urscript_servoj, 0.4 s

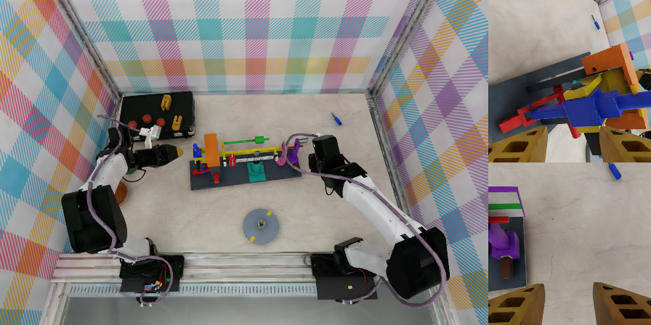R joints 20 66 45 -29 21 8, 316 -253 150, 68 -13 -72, 1 -98 19, 33. L joints 13 86 53 -31 63 0, 333 227 162, 39 -82 -41, -28 -54 80, 36. Camera -163 1 960, 50 1 -87, -1 -100 -1
servoj([0.3523, 1.1599, 0.7872, -0.4989, 0.3590, 0.1321]) # right
rq_move(164) # right
servoj([0.2211, 1.4953, 0.9243, -0.5373, 1.0972, 0.0037]) # left
rq_move(158) # left

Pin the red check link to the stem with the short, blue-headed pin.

servoj([0.0833, 1.1368, 0.7360, -0.3415, 0.0698, -0.1319]) # right
rq_move(161) # right
servoj([0.2040, 1.4369, 0.8888, -0.4452, 0.9987, -0.2153]) # left
rq_move(155) # left
